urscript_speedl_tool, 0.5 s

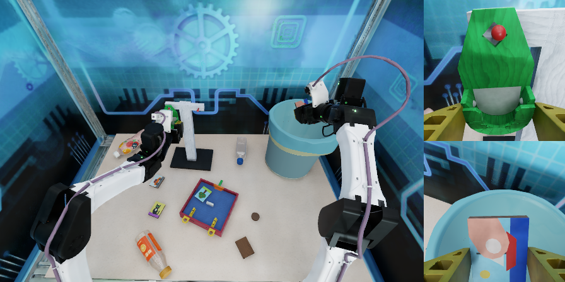R 326 447 581, -16 51 85, 94 -19 29, 45. L -169 525 606, 9 11 99, 100 1 -9, 56. Camera 807, -1 72 69, 100 1 0

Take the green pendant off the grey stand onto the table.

speedl(in_tool([0.001, 0.000, -0.005, -0.01, 0.00, 0.00]), a=5) # right
rq_move(50) # right
speedl(in_tool([0.000, 0.000, 0.000, 0.00, 0.00, 0.00]), a=5) # left
rq_move(217) # left
